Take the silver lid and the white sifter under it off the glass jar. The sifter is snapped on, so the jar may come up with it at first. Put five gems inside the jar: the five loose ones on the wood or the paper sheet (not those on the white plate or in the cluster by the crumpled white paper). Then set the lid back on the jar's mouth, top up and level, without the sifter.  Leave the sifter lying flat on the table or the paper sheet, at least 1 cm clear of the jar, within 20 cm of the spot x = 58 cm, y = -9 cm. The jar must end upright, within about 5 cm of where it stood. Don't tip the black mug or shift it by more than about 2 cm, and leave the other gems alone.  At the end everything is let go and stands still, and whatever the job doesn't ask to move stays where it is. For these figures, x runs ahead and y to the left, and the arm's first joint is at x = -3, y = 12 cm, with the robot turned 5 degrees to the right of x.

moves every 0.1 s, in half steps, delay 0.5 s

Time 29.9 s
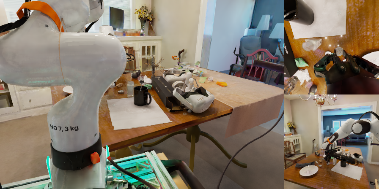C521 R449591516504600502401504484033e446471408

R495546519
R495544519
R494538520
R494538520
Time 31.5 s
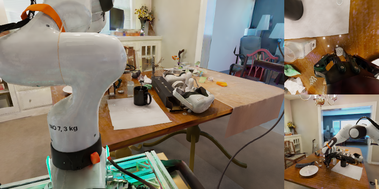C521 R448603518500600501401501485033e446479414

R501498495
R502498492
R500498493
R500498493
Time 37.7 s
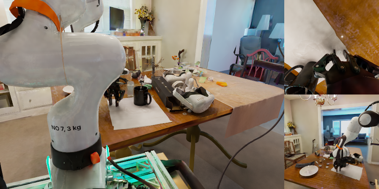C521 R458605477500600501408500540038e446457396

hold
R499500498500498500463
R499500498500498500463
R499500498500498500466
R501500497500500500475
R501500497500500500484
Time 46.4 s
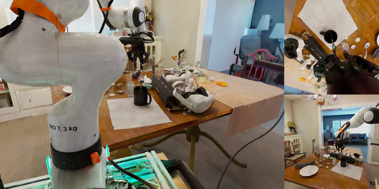C521 R494558498504600508412500547037e458450387

R543508444514512492500
R546508441514512492495
R548508440514512492495
R556510433515514491500
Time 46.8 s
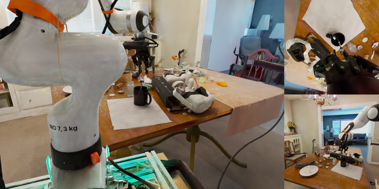C521 R501561489509599512414501551037e459446381

R547506446514512492500
R548510445514512492500
R551514446515512491500
R558518441517514490500
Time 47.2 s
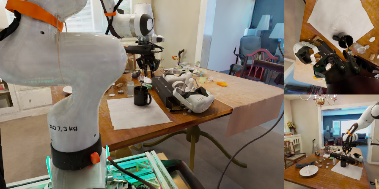C521 R509564480512598516417501556032e462443376

R546514453514512492500
R544528461513510494500
R545540475513508494500
R554556477513508494500
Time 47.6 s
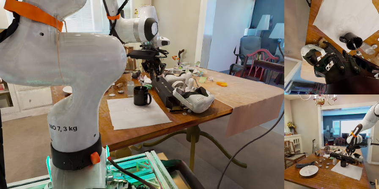C521 R517567472517597519420502560032e464442372

R547550485508504493500
R545564501505502492500
R541576517503500493500
R542584526503500493500
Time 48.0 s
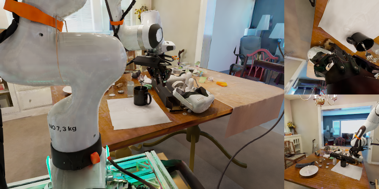C521 R523571464520595523424500565032e465442371

R542574526500498493500
R542570531500498493500
R540560534501498495500
R537552534503500493500
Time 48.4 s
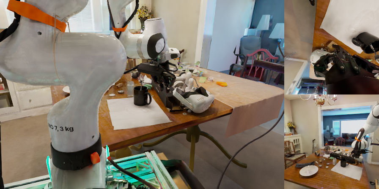C521 R527579461521594526426498567032e467444376

R536546532503500493500
R531540528503500493500
R527534526
R526530524
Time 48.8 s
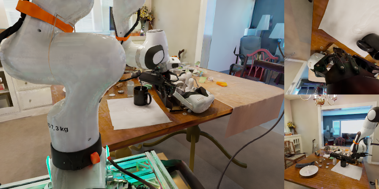C521 R530589462521594525426499567032e470449384

R526528524
R527526521
R527526521
R526522519
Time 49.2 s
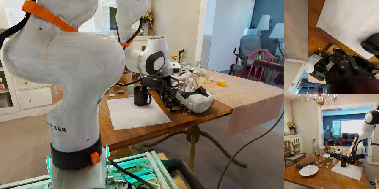C521 R531595464522594525426500567032e473453389

R523518519
R522512517
R519510516
R518508515
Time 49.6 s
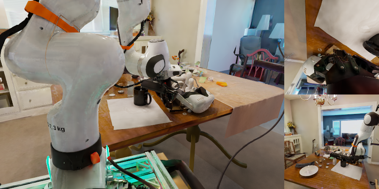C521 R532598465522594525426500567032e474455392

R518508515
R516508511
R511508507
R507504503
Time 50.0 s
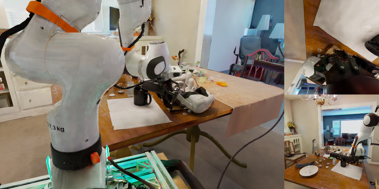C521 R533599466522594525426500567032e475456393

hold
hold
R497496499
R497496499
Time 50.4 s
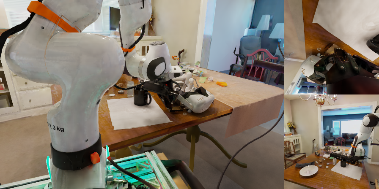C521 R534599467524594526426500567032e475457394

R497496499
R497496499
R497496499
R497496499
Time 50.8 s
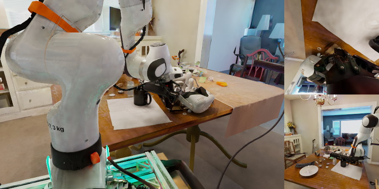C521 R535600468524593526426500567032e476458395

R497496499
R497496499
R497496499
R497496499
R497496499
R497496499
R496498498
R498500497
R498500497
R498500497
R499506498
R500512500
R502514499
R503518501
R507524500
R507526500
R511530503
R514532503
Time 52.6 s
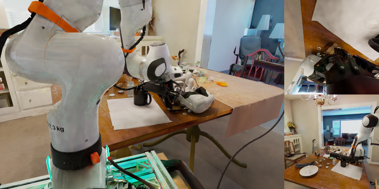C521 R535600468524593527426500567032e476458395

R516530507
R517526508
R518522510
R516520511
